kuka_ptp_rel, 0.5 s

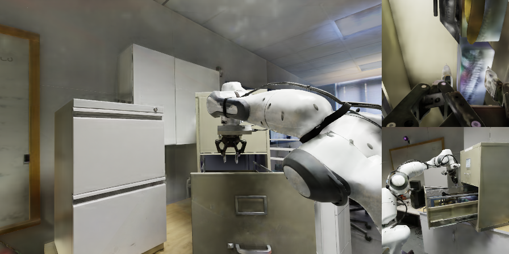R joints 47 28 -82 -69 25 90 19, 634 -149 412, 20 -17 -97, 72 70 3, 51. Camera 46 515 552, 80 -60 3, -60 -80 -3

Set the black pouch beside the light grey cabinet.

PTP_REL {A1 -2.50, A2 0.09, A3 2.50, A4 -0.24, A5 0.48, A6 -0.94, A7 -1.55}
GRIP(50.7)
